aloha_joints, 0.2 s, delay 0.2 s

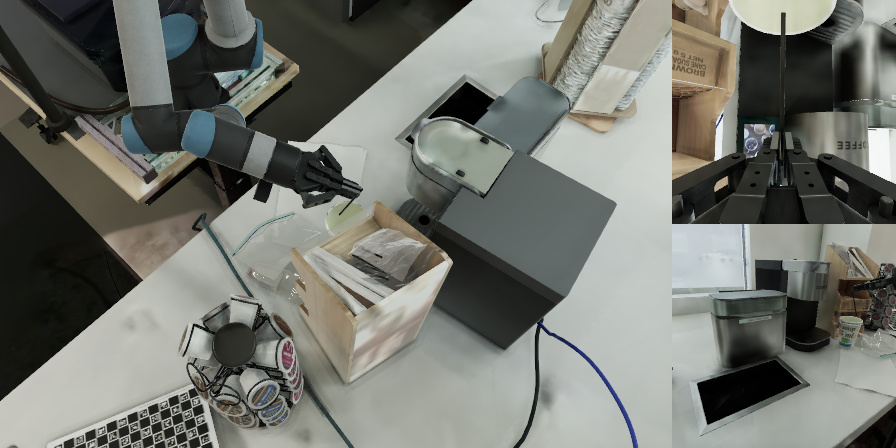R joints -222 -80 122 -173 -26 133, 617 -82 245, 81 47 -34, -50 87 0, 3. Camera 935 -486 1105, -30 35 -89, 75 66 1
[-3.881, -1.394, 2.134, -3.012, -0.460, 2.326, 0.04]

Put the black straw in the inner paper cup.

[-3.879, -1.274, 2.168, -3.169, -0.461, 2.331, 0.00]
